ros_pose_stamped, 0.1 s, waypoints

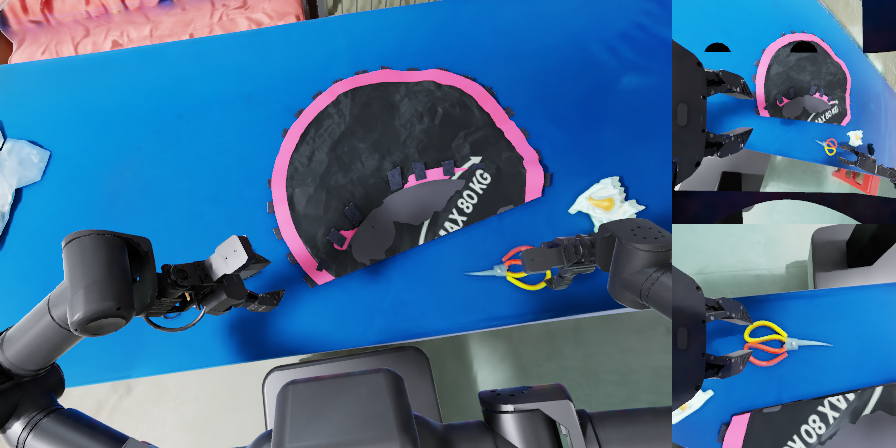R 285 -530 59, -1 -7 -100, 100 -3 -1, 54. L 314 111 258, 18 -45 -88, -94 -35 -1, 59. Camera 151 -26 1076, 30 -1 -95, -13 -99 -3
right_pose: {position: {x: 0.2850, y: -0.5300, z: 0.0592}, orientation: {x: 0.717, y: 0.696, z: -0.027, w: 0.021}}
right_gripper: {position: 0.0536}
left_pose: {position: {x: 0.3138, y: 0.1110, z: 0.2584}, orientation: {x: 0.795, y: -0.553, z: 0.206, w: 0.138}}
left_gripper: {position: 0.0593}

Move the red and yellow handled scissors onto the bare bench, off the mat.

right_pose: {position: {x: 0.2941, y: -0.4854, z: 0.0588}, orientation: {x: 0.719, y: 0.694, z: -0.018, w: 0.015}}
right_gripper: {position: 0.0545}
left_pose: {position: {x: 0.3136, y: 0.1102, z: 0.2585}, orientation: {x: 0.795, y: -0.553, z: 0.206, w: 0.140}}
left_gripper: {position: 0.0600}
